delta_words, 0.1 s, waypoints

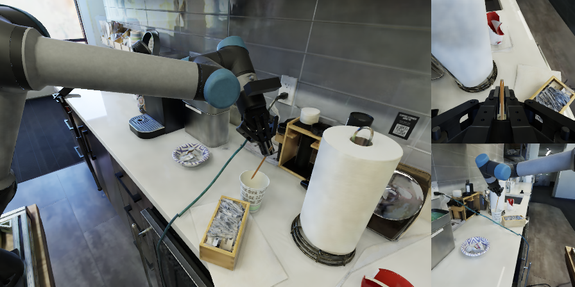R 138 313 475, 33 75 -58, -87 0 -49, 5. Camera 552, 1 53 85, 100 -2 0

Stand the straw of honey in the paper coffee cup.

R down 69 near 2 tipaway 0 close 5
